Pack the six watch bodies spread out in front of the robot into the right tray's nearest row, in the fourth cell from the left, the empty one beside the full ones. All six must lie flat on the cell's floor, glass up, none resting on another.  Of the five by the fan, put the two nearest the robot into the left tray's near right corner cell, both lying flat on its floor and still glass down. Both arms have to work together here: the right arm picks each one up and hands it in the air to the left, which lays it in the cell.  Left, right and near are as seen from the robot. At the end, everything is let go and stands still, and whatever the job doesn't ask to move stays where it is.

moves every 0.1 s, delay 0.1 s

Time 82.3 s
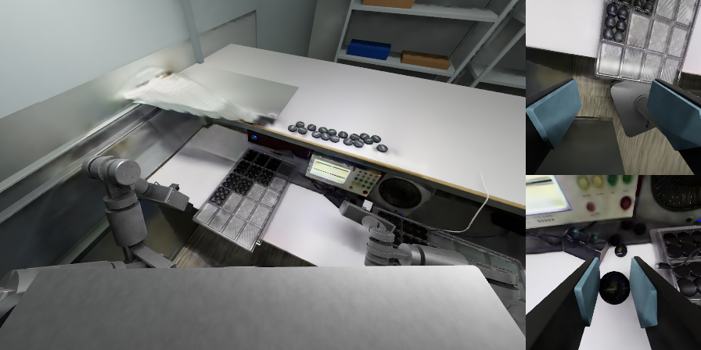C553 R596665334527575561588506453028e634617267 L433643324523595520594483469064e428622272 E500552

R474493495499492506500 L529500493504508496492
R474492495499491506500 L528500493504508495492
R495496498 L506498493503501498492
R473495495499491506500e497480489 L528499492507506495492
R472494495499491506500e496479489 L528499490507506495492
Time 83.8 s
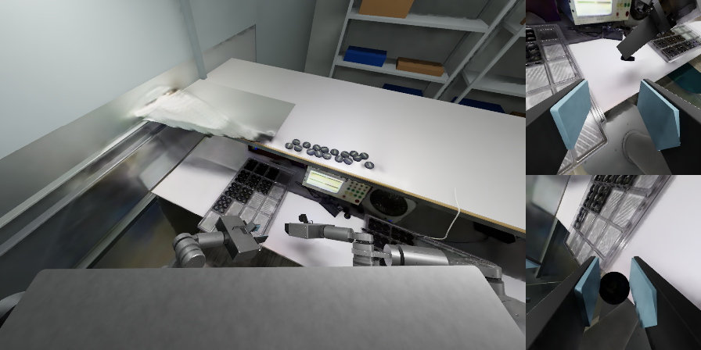C551 R528676322439571536579556524027e631618271 L505668313572562532552483416045e424636235 E500552

R480495499500493505500e492498510 L517512505e493501519
R491499499499497502500 L507505504e489502516
R497499500 L500503501
hold
hold
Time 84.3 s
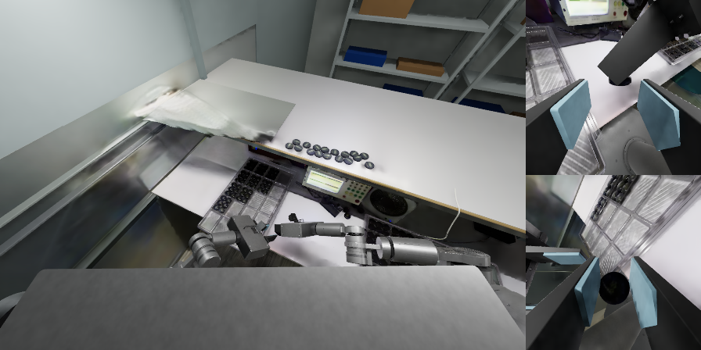C551 R519675321431567529573561531027e628617276 L512672315573561532551484415045e424636240 E500552

hold
L505499499
L510499497
L516499496e500499508
L519500496e500499511
L515503498
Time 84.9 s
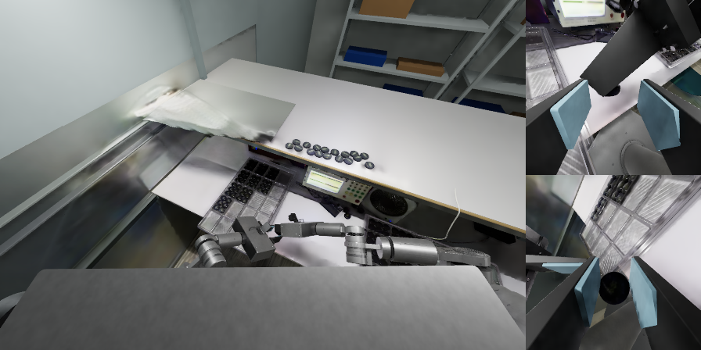C551 R520675321432567529573561531027e628617276 L518672314573561532551483416045e425635242 E500552

L510506502
L505503502
Le496500506
R498498499 Le495500505
R498498499
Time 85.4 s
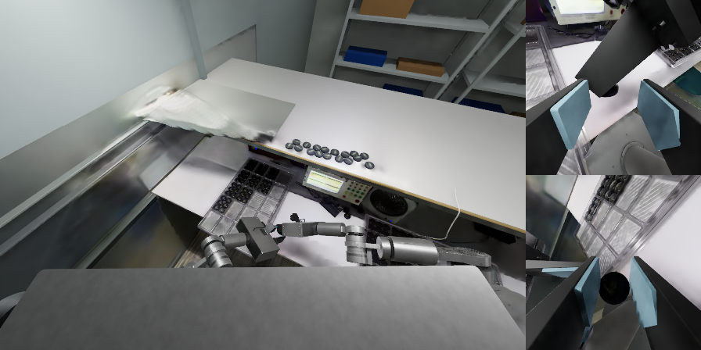C551 R522677322434569530575559529027e628617276 L520674314572561532551483416045e425635244 E500552

R498498499
R498498499
R498498499
R498498499
R498498499
R498498499
R498498499
R498498499
R498498499
R498498499 L501504501
R498498499 L502508503
R498497499 L503512504
R497496499 L503513505e495499513
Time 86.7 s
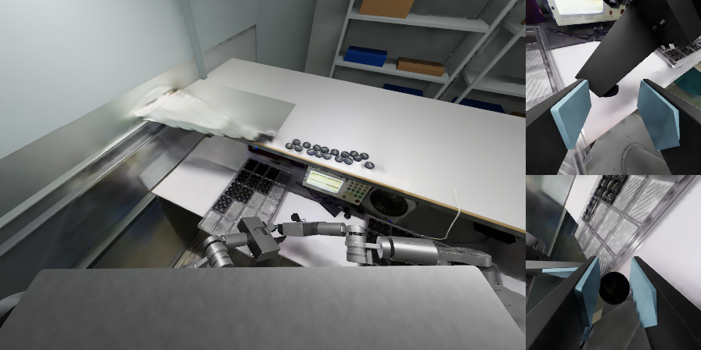C551 R523678322435570530576558529027e628617276 L521676315573560532551484415045e425635246 E500552

R496496498 L503510504e495499513
R495496498 L505509505
R496496498 L505508503499500500478
R495495497 L505508503499500500478
R495495497 L505507502500500500490
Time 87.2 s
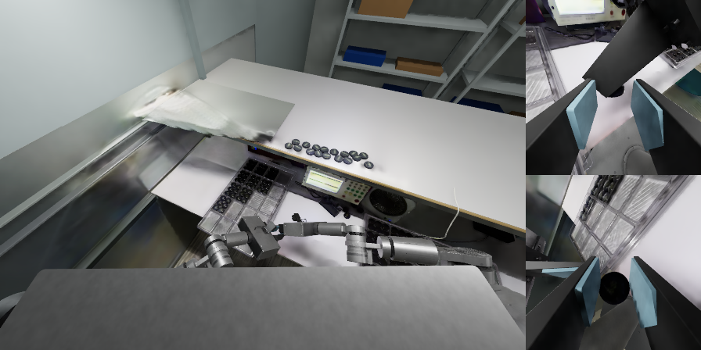C551 R524679323436571530577558528027e628617276 L521677317573560532551484415030e423635249 E500552

R495495498 L506506501500500500495
R495495498 L505506501499500501495 B501500506
R495495498 L506506501499500500495 B501500508
R495495498 L506506501499500500505 B501500511
R495495498 L505507501 B501500514
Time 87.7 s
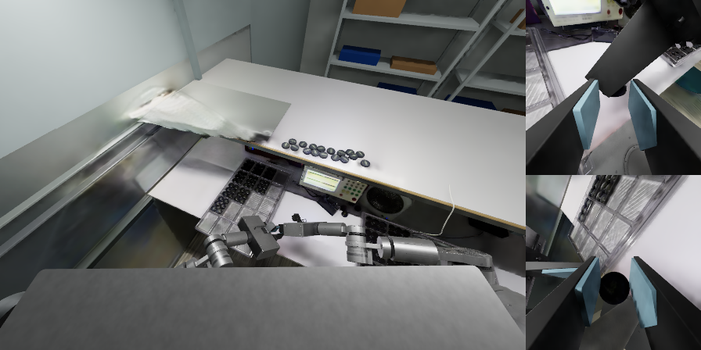C551 R524679322436571530577558528027e628617276 L521677317573560532550484415027e423635249 E500552

R495495498 L505506501 B501500518
R495495498 L505507501 B501500520
R495495498 L504507501 B501500523
R495495498 L505506501 B501500525
R495495498 L505506501 B501500527
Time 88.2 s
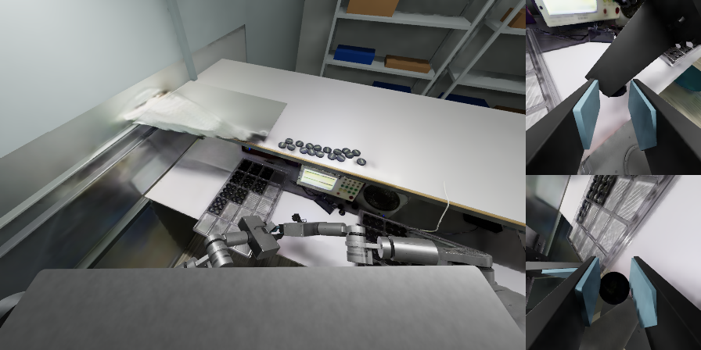C551 R524679322436571530577558528027e628617275 L521677317573560532550484415027e423635249 E500552

R495495498 L505506501 B501500529
R494494498 L505506501 B501500532
R494494498 L505506501 B501500535
R495495498 L505506501 B501500537
R495495498 L506506501 B501500539
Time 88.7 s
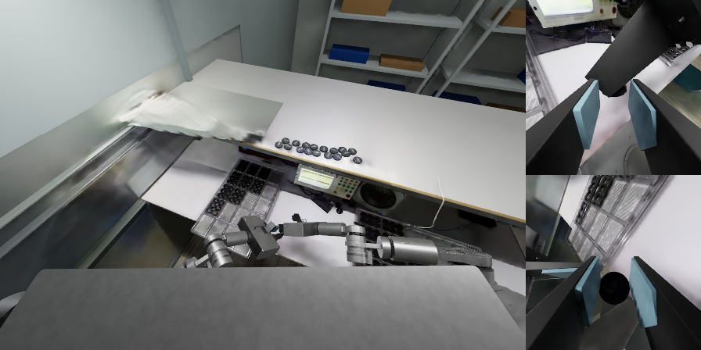C551 R524679322436571530577558528027e628617276 L521677317573560532550484415027e423635249 E500552

R495495498 L506506501 B501500540
R495495498 L505506502 B501500541
R495495498 L505507501 B501500542
R495495498 L506506501 B501500544
R495495498 L505506501 B501500546
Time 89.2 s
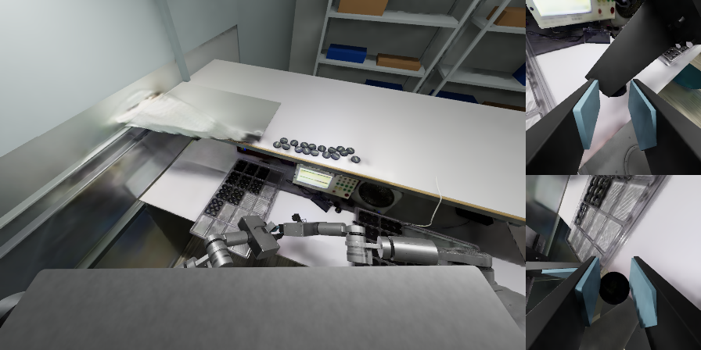C551 R524679322436571530577558528027e628617275 L521677317573560532550485415027e423635249 E500552

R495495498 L505506501 B501500548
R495494498 L505506501 B501500551
R495495498 L505506501 B501500554
R495495498 L505506501 B501500557
R495495498 L505506501 B501500560
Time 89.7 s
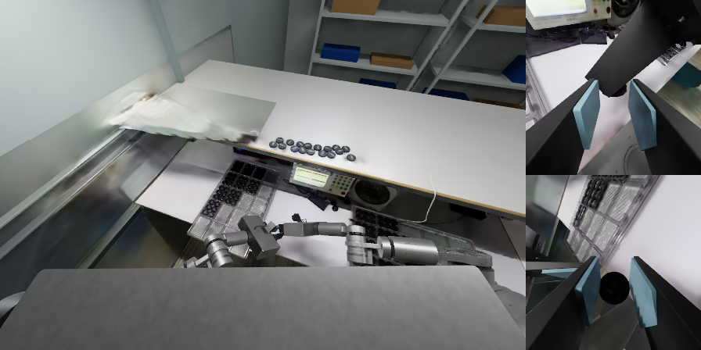C552 R522677316436571530577558528027e626615270 L519675310573560533551485415027e421633242 E500552

R495495498 L505506501 B501500563
R495495498 L504507501 B501500567
R495495498 L504507501 B501500570
R494495498 L505506501 B501500573
R494495498 L505506501 B501500576
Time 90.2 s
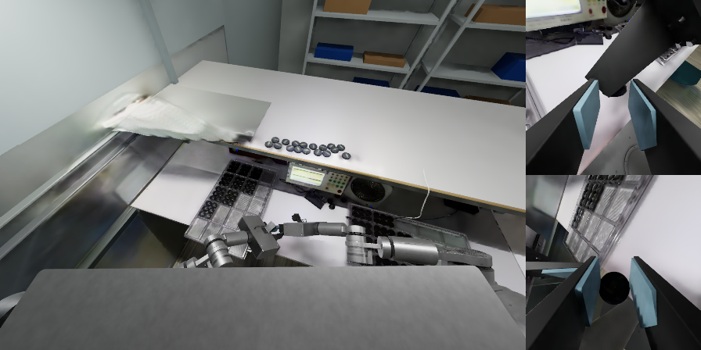C552 R522678316436571530577558528027e626615270 L519675310573560533551485415027e421633242 E500552

R495494498 L505506501 B501500579
R495495498 L506506501 B501500582
R495495498 L506506501 B501500585
R495495498 L505506501 B501500588
R495495498 L505506501 B501500591
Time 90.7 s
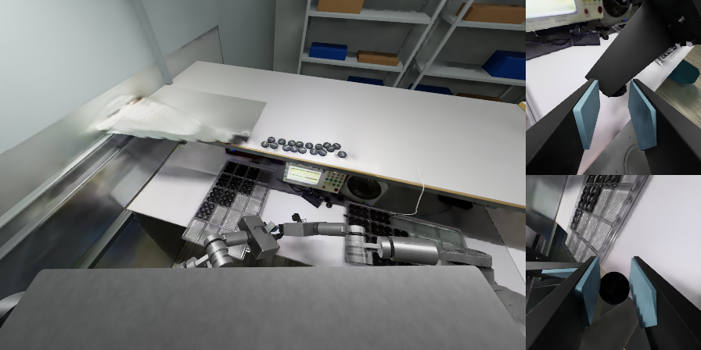C552 R523678323436571530577558528027e627616276 L519676317573560532550485415027e421634249 E500552

R495495498 L505507501 B501500593
R495495498 L505507501 B501500596
R495495498 L505506501 B501500600
R495495498 L505506501 B501500603
R495495498 L505506501 B501500606
